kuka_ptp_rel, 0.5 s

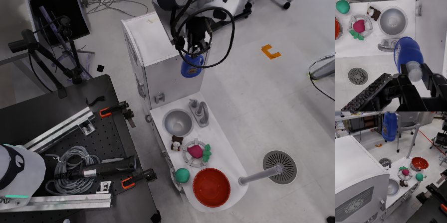R joints 9 20 5 -112 -3 133 15, 601 153 520, 2 0 -100, -2 100 0, 25. Camera 379 -239 1046, 14 39 -91, 94 -34 0

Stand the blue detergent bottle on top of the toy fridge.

PTP_REL {A1 3.76, A2 1.78, A3 1.35, A4 4.62, A5 -0.64, A6 -2.97, A7 5.26}
GRIP(0.0)
